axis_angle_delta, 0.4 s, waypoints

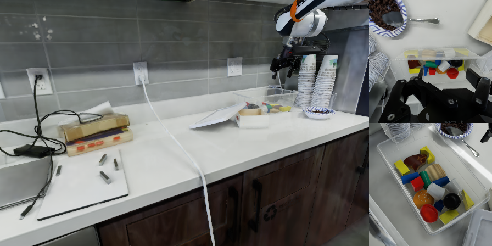R 742 -292 207, 27 -8 -96, 22 98 -1, 88. Camera 43 627 329, 85 -42 -32, -45 -89 -4

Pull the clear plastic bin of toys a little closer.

position: 2.3 -1.4 -0.2; rotation: 0.51 -0.35 0.79 1.0
